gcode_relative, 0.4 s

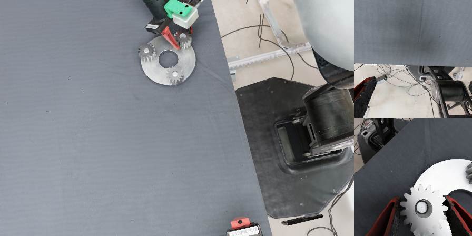R 180 -243 42, -41 48 -78, 77 64 -1, 42. L 173 237 159, -15 -7 -99, 2 -100 7, 93. Camera 273 132 709, -6 -26 -97, -98 22 0

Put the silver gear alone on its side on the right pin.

T1 G91 G1 X0.9 Y0.3 Z-3.3 A0.0 B0.0 C0.0 S26.1
